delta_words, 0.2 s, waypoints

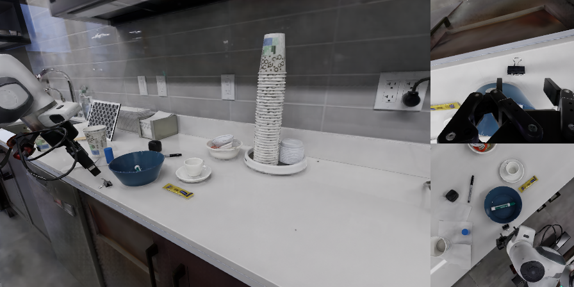R -385 280 590, 31 91 26, -66 1 75, 63. Camera 347, -1 33 94, 100 3 0

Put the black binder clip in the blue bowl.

R right 1 down 3 tipaway 0 open 1
